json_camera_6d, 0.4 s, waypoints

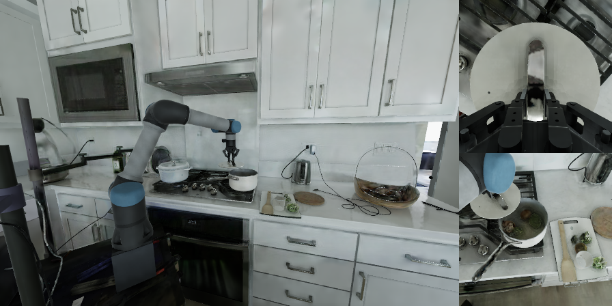R 13 53 1172, 2 99 17, 94 -8 34, 20. Camera 465, -1 -99 -16
{"arm": {"position": [0.013, 0.053, 1.172], "rotation": [-0.352, -0.148, 0.924, 0.936, -0.078, 0.344], "gripper": 0.020}}

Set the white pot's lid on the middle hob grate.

{"arm": {"position": [-0.069, 0.047, 1.249], "rotation": [-0.438, -0.137, 0.889, 0.899, -0.081, 0.430], "gripper": 0.000}}
